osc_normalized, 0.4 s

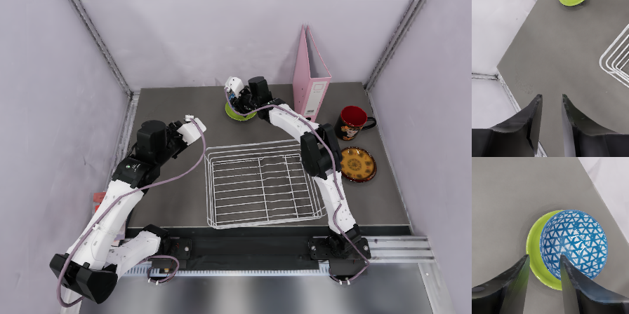R 556 37 127, 57 66 -48, 82 -51 27, 36. L 302 214 284, 82 -33 -46, -56 -61 -56, 24. Camera -154 16 964, 48 3 -88, 0 -100 -3

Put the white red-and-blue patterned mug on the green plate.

[-0.126, -0.078, 0.222, 0.004, -0.012, 0.000, 0.18, 0.000, 0.000, 0.000, 0.000, 0.000, 0.000, 0.47]
